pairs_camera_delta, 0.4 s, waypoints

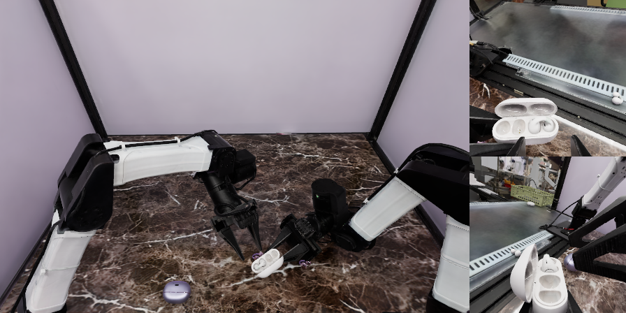R 82 218 567, -83 39 -39, -54 -70 47, 24. L 31 194 543, 44 86 -26, -89 37 -27, 39. Camera 651, -1 -77 -64

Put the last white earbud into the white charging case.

R: position x=-1 y=+2 z=-1 rotation rx=-0.5 ry=+0.1 rz=-0.5 grip=-24 | L: position x=-26 y=+11 z=-43 rotation rx=+6.8 ry=-17.6 rz=+11.1 grip=+1
